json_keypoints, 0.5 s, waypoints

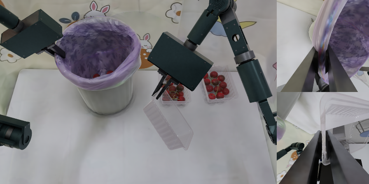R 432 -54 296, -51 44 -74, -50 -85 -16, 6. L 555 265 277, 12 -46 -88, 23 -85 48, 8. Camera 63 -33 942, 49 5 -87, 10 -100 0
{"right": {"points": [493.4, -106.7, 385.1, 438.7, -42.7, 298.6, 425.8, -64.7, 294.4]}, "left": {"points": [540.7, 319.9, 382.7, 558.4, 252.8, 283.8, 552.0, 276.5, 270.5]}}

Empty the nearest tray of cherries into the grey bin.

{"right": {"points": [381.2, -65.5, 315.3, 355.5, -70.5, 197.7, 357.2, -93.0, 200.5]}, "left": {"points": [540.4, 318.7, 383.3, 557.7, 254.1, 283.0, 552.5, 273.8, 272.1]}}
